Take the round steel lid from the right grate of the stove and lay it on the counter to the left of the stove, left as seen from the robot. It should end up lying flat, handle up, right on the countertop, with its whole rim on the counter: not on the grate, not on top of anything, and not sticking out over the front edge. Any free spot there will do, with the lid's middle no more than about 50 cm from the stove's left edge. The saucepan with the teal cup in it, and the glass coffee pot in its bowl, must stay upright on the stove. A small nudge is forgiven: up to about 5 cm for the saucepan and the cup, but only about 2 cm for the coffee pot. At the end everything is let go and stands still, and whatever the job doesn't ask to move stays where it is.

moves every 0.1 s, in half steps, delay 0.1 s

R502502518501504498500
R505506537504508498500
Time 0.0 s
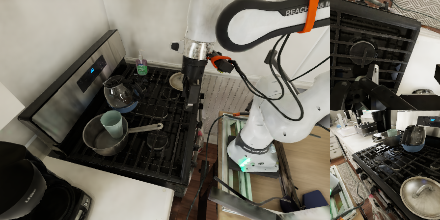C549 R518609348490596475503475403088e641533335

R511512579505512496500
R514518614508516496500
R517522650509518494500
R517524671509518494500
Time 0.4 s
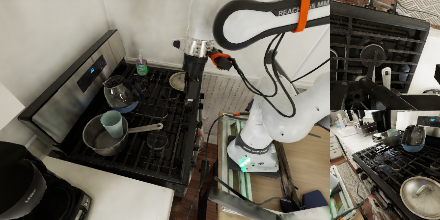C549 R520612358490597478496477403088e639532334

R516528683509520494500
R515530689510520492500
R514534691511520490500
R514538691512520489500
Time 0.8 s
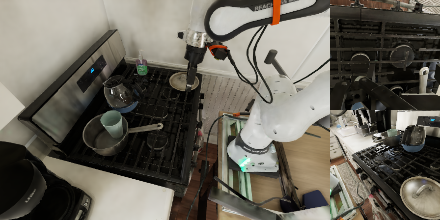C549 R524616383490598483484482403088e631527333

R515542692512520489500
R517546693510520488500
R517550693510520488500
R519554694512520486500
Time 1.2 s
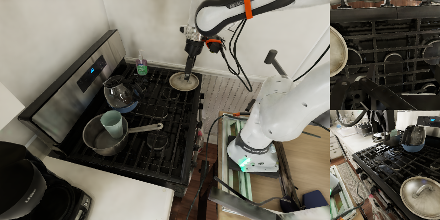C549 R527622409492599489472487405088e617521339

R519562694513520487500
R520568692512518486500
R515572677510518488500
R512574664509516489500
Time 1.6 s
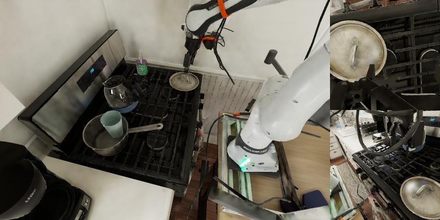C549 R531631434495600495461493408088e599517348

R507566631508514491500
R504556603508512491500
R501534568506506494500
R497514541
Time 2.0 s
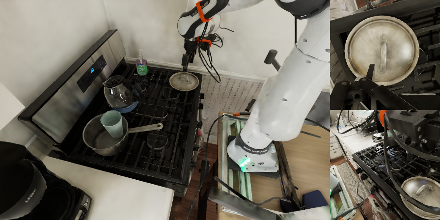C549 R533641451500600498453498412088e582519357

R497500527
R497494519
R497492515
R498494513
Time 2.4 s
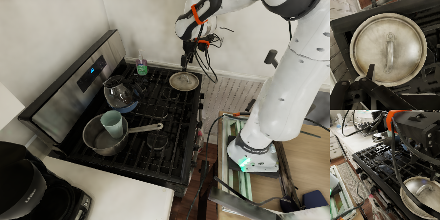C549 R532642454501600499452500412088e578520359

R501496510
R500500507
R499502504
hold
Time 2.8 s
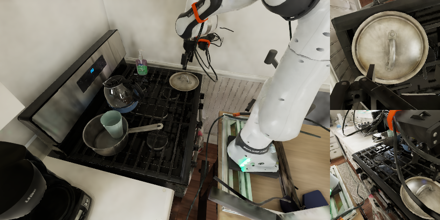C549 R532641455500600500453500412088e578520359

hold
hold
hold
hold
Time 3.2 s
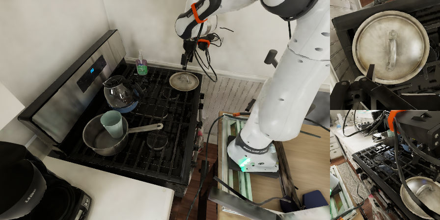C549 R532642455500600500453500412088e577520360

hold
R497512505500502500487
R492526512500504500487
R491554521500506500477
R491580528499506497487
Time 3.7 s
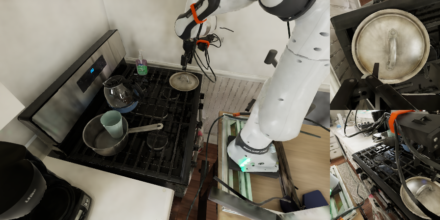C549 R532643456499600500452499413076e575521360

R494590527499506497475
R496592524501506496484
R496578517501504496477
R497562512499502497484
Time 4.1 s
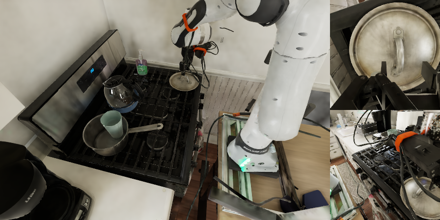C549 R531655459499600500448499414052e566525365

R496542507498500499460
R497530505500500500461
R498516503500500500462
R497508501500500500472
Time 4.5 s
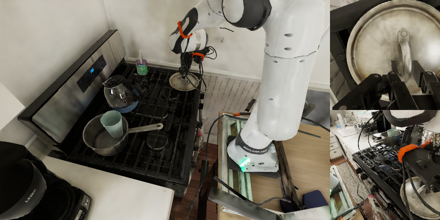C549 R531662460501600500448500415024e561528368

R496502499499500502481
R497500501499500502487
R497500501499500502487
R497500501499500502487
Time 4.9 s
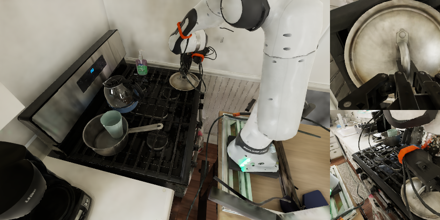C549 R531663460501600500448500415014e560529369

R498482499
R498462499
R498426496
R500390493
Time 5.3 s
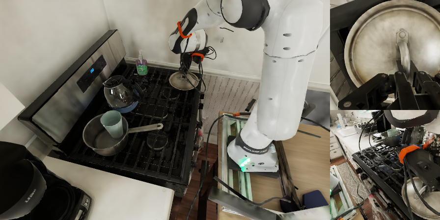C549 R530662461500600500448500414014e561528368

R503382488
R505386482
R507420478
R508452477
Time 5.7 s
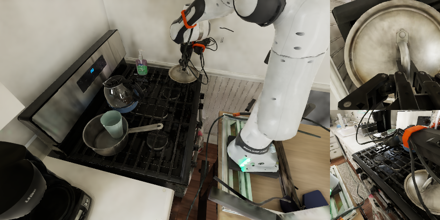C549 R529649463499600501449500414014e567525365

R507476478498504496490
R509486479496504495490
R509488479496504495490
R507488483
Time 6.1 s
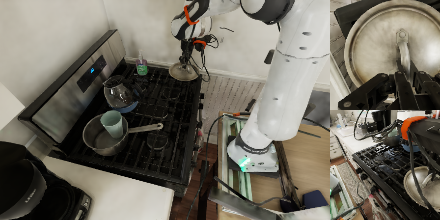C549 R530646462499600500449500414014e569523364

R503488488
R503492492
R502496494
R502500497
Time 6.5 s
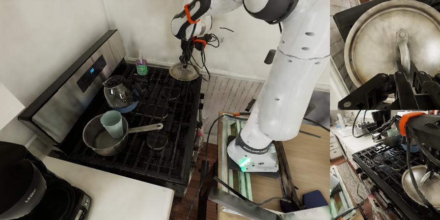C549 R530644460500600499448500415014e570523363

hold
hold
hold
hold
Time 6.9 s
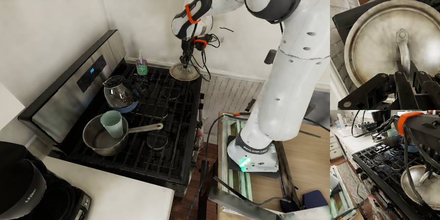C549 R531644460500600499448499415014e571522362

hold
R493490486
R487480472
R473456435
R464436402
R453422367
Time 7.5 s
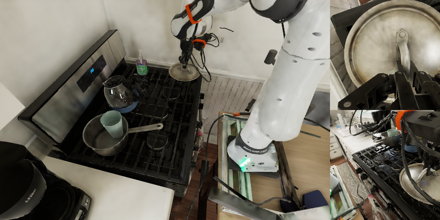C549 R529642456502600500448501415014e574521360

R446412342
R443414328500500507490
R444418322500500507490
R445430321
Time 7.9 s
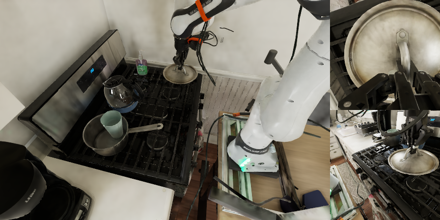C549 R519630435502600500448501414014e590517352

R447440322
R446450323
R445458325
R444468327
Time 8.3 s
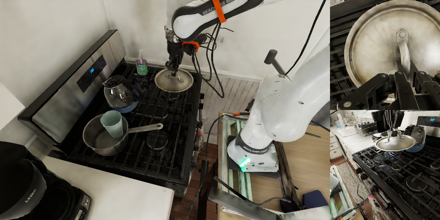C549 R510621408500600500449500414014e604517344

R441474327
R440482325
R439488324
R436496324
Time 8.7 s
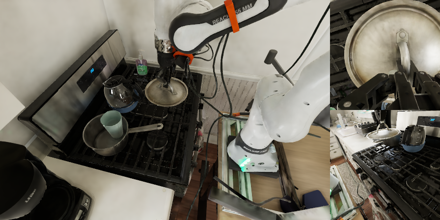C549 R500617382500600502449501414014e609518340

R436500324
R433506325494504498490
R429514324495504497490
R420522326
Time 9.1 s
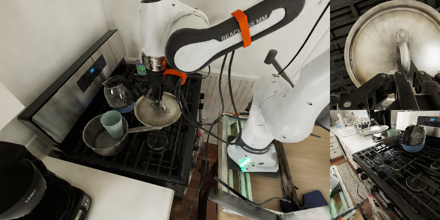C549 R492617355499600502449501414014e607518339

R412528328
R405538328
R403548327494502498490
R403564327494502498490
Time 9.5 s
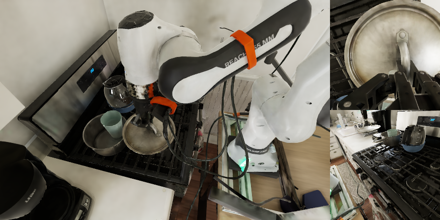C549 R484619330499600503449502414014e599517337

R405576328494502498490
R410596334492502497490
R413614340492502497490
R418632355495502497490
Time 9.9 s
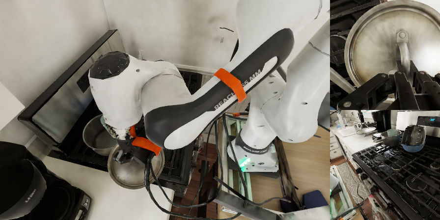C549 R475629305499600502449501414014e582517334

R421646365495502497490
R430658380495502497490
R435664391495502497490
R447648417495504497490
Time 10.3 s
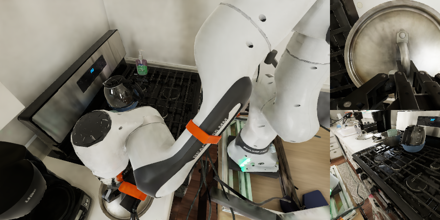C549 R467648287499600502449501414014e563522330

R455630437495504497490
R463602459
R469578475
R475558484
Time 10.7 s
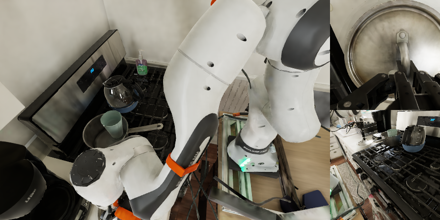C549 R464665279500600501449501414014e548530326

R480546487
R484534487
R486526488
R486520488497502501514
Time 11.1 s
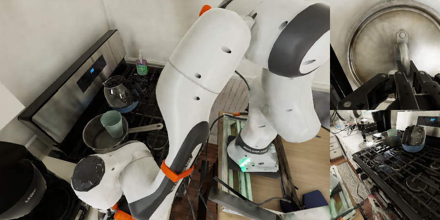C549 R462670279500600501448501414014e544533325

R488518490497502501514
R489516491497502501540
R494514494498500499532
R499492497498500499536
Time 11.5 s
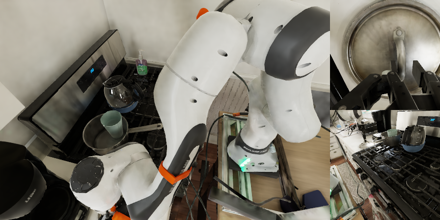C549 R461671277499600500448500415034e543534324

R501470498499500497527
R504426512500500500531
R513390528499500497523
R525370560501500496524
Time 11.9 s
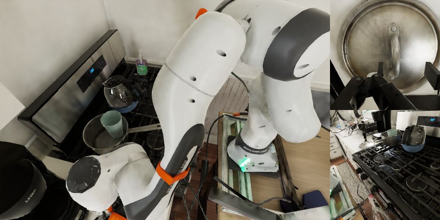C549 R458668277498600499447499415069e544533325

R534364587501498496515
R540386588501496496507
R547416581502496494500
R549452553500496493500
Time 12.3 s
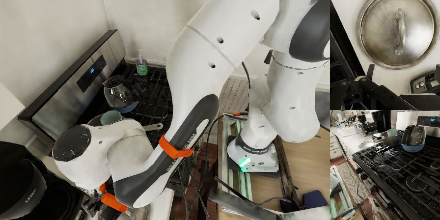C549 R457650286497600500446498416089e553527328

R547476531500496493500
R542492516500494493500
R537496512500494493500
R536494511500494493500
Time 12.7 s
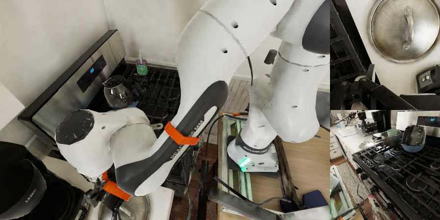C549 R458647289497600500446499416089e558524330

R532492509499496494500
R528492509499496494500
R521492509
R511494505
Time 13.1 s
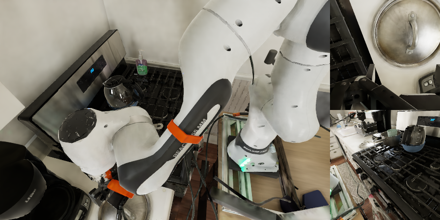C549 R462646290500600500448500415089e559524330

R503498502
hold
R497502498
R497502498
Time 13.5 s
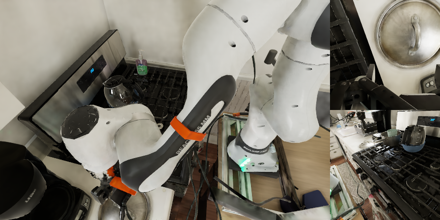C549 R463646291500600500448500414089e561523330

R497502498
R497502498
R497502498
R497502498
R497502498
R497502498
R497502498
R497502498
R497502498
R497502498
R497502498
R497500498
R497500498
R496500499
R497500498
hold
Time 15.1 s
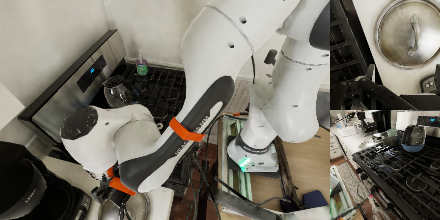C549 R463646291500600500448500414089e560523330

done
